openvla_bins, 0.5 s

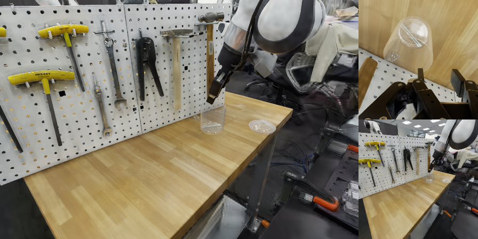R 107 -71 623, -27 70 66, -46 51 -73, 42. Camera 395, -3 -87 -49

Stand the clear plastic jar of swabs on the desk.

120 129 136 131 136 150 122
